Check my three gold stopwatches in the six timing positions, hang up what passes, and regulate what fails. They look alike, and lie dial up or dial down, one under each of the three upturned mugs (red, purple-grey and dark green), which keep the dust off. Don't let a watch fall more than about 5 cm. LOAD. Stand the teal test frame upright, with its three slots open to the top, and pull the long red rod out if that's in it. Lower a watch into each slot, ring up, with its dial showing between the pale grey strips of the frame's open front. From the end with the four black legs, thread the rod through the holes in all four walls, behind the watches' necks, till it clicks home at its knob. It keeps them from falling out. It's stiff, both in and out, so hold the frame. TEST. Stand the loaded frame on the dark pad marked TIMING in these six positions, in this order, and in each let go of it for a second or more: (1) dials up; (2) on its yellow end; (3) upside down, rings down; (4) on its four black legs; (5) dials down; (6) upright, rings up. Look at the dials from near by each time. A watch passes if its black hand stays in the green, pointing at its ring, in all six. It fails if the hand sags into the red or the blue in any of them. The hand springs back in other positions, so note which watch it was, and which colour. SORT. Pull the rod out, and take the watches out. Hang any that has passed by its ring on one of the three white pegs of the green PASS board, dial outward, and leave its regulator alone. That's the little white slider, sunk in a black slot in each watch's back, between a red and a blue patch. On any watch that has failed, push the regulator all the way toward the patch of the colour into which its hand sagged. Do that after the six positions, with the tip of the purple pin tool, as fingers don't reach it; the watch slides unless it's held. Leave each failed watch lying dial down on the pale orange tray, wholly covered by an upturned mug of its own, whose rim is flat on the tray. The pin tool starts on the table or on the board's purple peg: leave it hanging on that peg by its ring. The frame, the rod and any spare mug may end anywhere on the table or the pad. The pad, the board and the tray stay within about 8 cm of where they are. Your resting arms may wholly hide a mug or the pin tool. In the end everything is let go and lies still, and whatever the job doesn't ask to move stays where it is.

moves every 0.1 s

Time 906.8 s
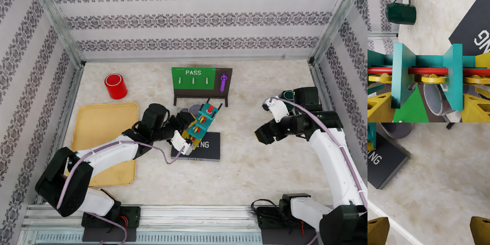C558 R559695359464582544581505558075 L497706368575550543461586468058

L512455491519522465490
L509463489519522469490
L505469486519521473490
L503471484519521475490
L500474482520520477490
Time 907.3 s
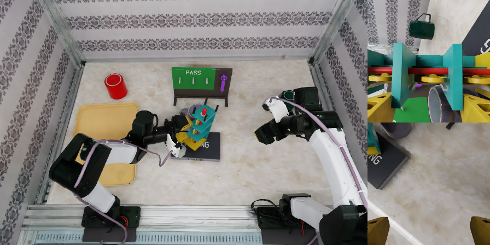C558 R559695359464582544581505558075 L495709368591525533482596478058

L498477480521520480490
L497482479520519483490
L497487479518517486490
L498490480515515489490
L499492481511512492490
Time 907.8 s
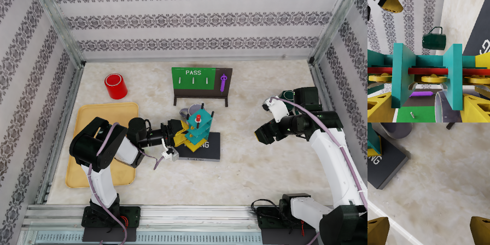C558 R559695359464582544581505558075 L493712366597508524493600493058

L501494483508510495490
L502496484506509497490
L502499485504508498490
L502500485503508499490
L502502486503507499490
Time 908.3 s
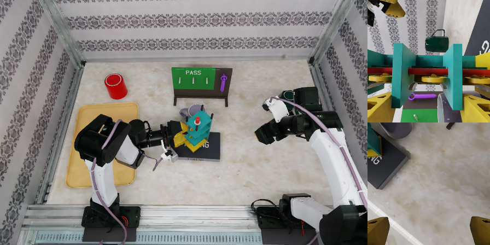C558 R559695359464582544581505558075 L493712365597506522495600497058

L502505486502507500490
L502507486502507501490
L501506487501507501490
L501506487500506501490
L501506487499506501490
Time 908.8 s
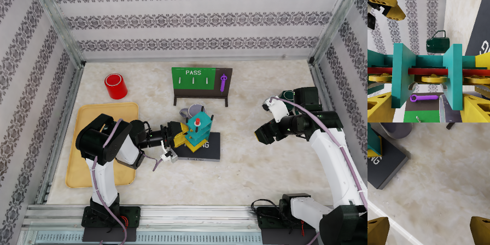C558 R559695359464582544581505558075 L493712365598505521495600500058

L501506488499506501490
L501506488499506501490
L501506488498506501490
L501506488498505501490
L501506489497505501490
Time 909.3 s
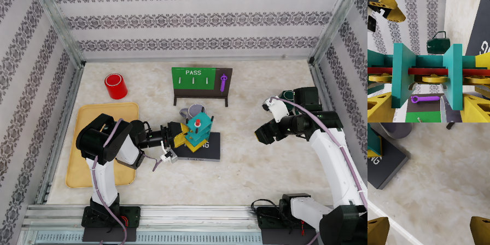C558 R559695359464582544581505558075 L493712364598505520495600503058

L501506490497504501490
L501506492496504501490
L500506494496503501490
L500505496496502501490
L500505497496501501490
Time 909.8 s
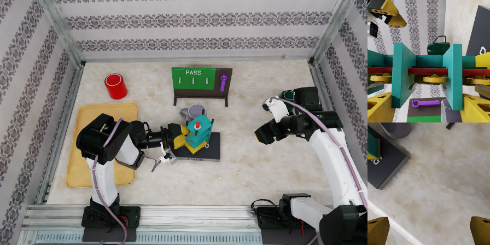C558 R559695359464582544581505558075 L493712363598504517495600504058

L500504498496500501490
L500504499497500501490
L499504499497500501490
L499504499497500500490
L500504499497500500490
L500504499497500500490
L500503499
L500503500
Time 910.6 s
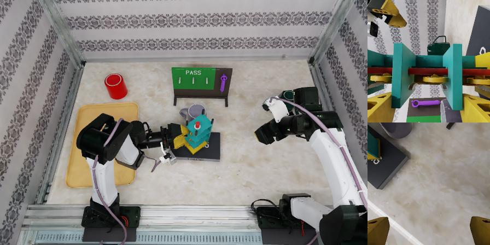C558 R559695359464582544581505558075 L493712363598504517495600503058

L500502500
L500502500
L500502500
L500502500
L500502500
L500502500
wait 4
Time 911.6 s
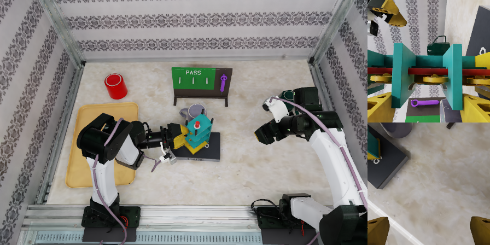C558 R559695359464583543581505558075 L493712363598504517496600502058

L500502500499500501516
L500502500499500501516
L500500501501499500512
L501492506505498499500
L501492506505498499500
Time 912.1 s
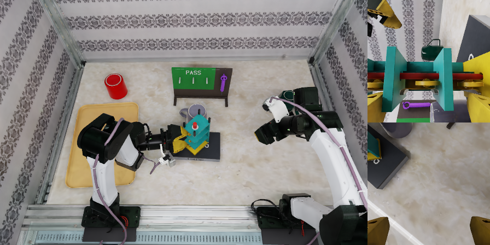C558 R559695359464583543581505558075 L492715361599507515494600496073

L501492506505498499500
L501492506505498499500
L501492505505498499500
L501493505505498499500
L501493505505498499500
L500493505505498499500
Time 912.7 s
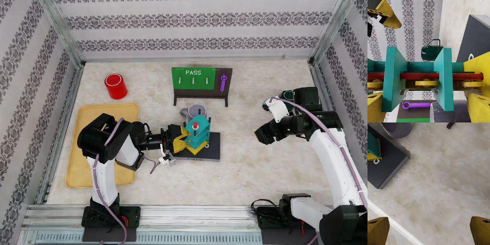C558 R559695359464583543581505558075 L493715361599507515493600496073

L500493504505499499500
L500493503504499499500
L500493503503499499500
L500494503503499499500
L501494503503499499500
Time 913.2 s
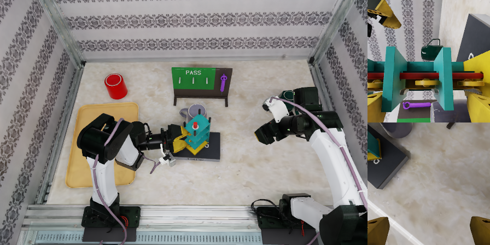C558 R559695359464583543581505558075 L493715361599507516493600497073

L500494503503499499500
L500494503
L500494502
L501495501
L500496501
